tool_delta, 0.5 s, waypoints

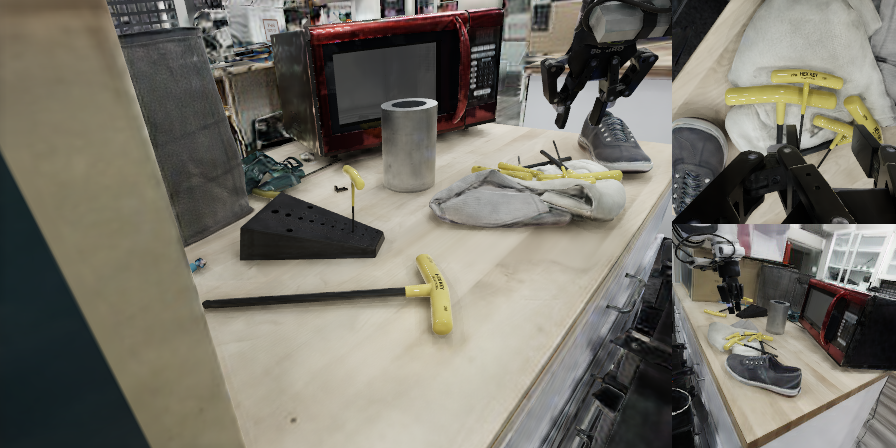R 350 167 579, 4 97 24, -100 2 8, 45. Camera 303, -4 47 88, 100 9 0

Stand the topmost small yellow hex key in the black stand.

R496497530506497512501
